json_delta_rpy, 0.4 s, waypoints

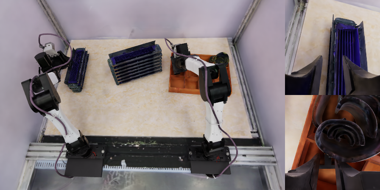R 493 -181 23, 56 14 -82, 25 -97 0, 26. L 515 480 117, 95 -2 -31, 6 -96 26, 35. Camera -184 -40 956, 48 6 -88, 3 -100 -6

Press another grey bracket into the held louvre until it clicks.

{"left": {"position": {"x": -1.6, "y": -1.8, "z": -22.9}, "rotation": {"roll": 0.3, "pitch": -0.2, "yaw": -2.3}}}
